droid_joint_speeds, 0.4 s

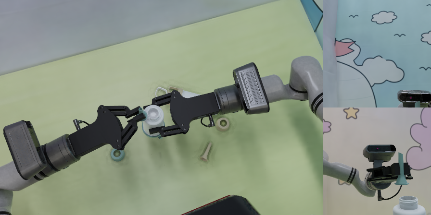R joints 23 107 -103 -40 -47 -84 57, 323 -22 210, 14 99 -1, 99 -14 1, 42. L joints -31 -114 75 37 -115 -100 113, 322 6 291, 3 -98 19, -100 -3 0, 7. Camera 125 43 1007, 26 -11 -96, -39 -92 0

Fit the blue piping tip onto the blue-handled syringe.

[0.00, 0.00, 0.00, 0.00, 0.00, 0.00, 0.00, 1.00, 0.00, -0.02, 0.01, 0.01, 0.01, 0.02, 0.00, 1.00]
